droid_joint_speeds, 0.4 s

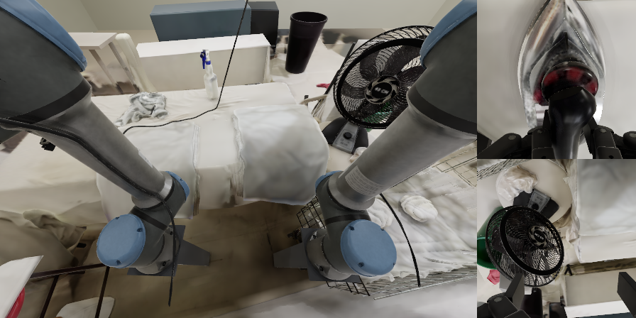R joints 1 -93 28 -23 -62 88, 261 -538 721, 47 3 -88, -3 100 2, 87. L joints -23 -96 -115 -76 73 -28, 352 589 121, 15 -38 -91, 99 13 11, 31. Camera -49 3 660, 57 3 -82, 3 -100 -1

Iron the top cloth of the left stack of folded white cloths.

[0.00, 0.00, 0.00, 0.00, 0.00, 0.00, 0.00, 0.09, -0.13, 0.14, -0.08, -0.01, 0.10, 1.00]
